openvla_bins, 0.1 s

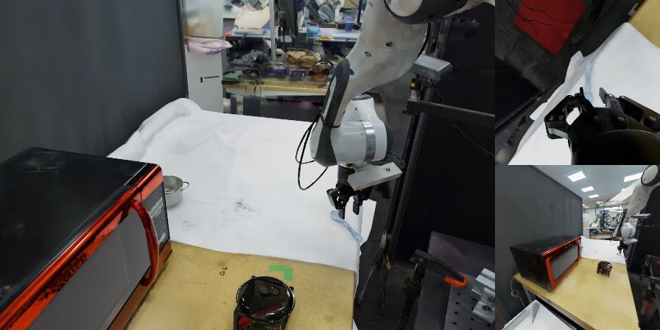R 291 136 1063, 8 87 48, -93 24 -28, 43. Camera 676, 0 -88 -47

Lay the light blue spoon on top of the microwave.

129 133 132 128 125 127 126
